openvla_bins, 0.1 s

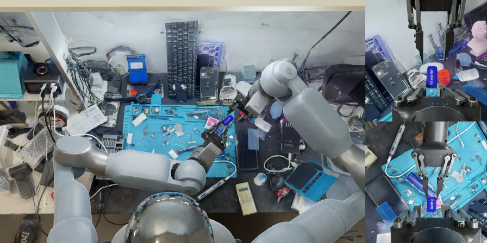R 176 -14 1165, -29 34 89, -78 -62 -2, 38. L 150 11 1212, 43 -53 73, 77 64 1, 22. Camera 1269, 1 -38 -93

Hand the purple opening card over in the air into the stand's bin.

128 128 128 128 128 128 90 130 128 128 128 128 128 27
